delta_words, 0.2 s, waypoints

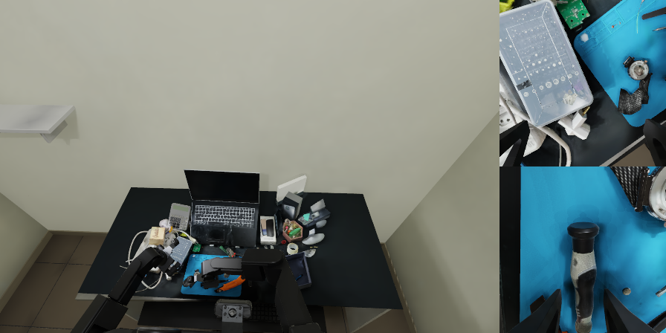R -206 1238 393, 0 100 0, -16 0 99, 35. L -393 1127 453, 22 94 26, 77 0 -64, 99. Camera 1257, -1 72 69, 100 2 0

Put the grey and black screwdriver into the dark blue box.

R right 0 tipaway 0 open 1 L right 0 tipaway 0
